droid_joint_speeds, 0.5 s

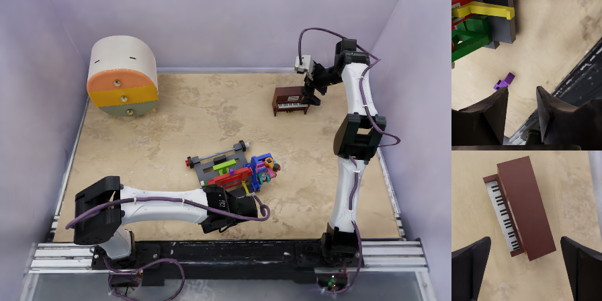R joints -6 143 143 -70 -42 -81, 556 -282 125, 32 64 -70, 95 -23 22, 86. L joints -79 94 63 -57 -22 -7, 107 69 82, 36 4 -93, -88 -32 -36, 35. Camera -162 13 966, 49 -1 -87, -1 -100 0

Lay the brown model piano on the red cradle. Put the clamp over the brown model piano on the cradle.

[0.00, 0.01, 0.01, -0.01, -0.01, -0.01, 0.05, 0.34, 0.08, -0.11, -0.10, 0.21, 1.04, 0.60]
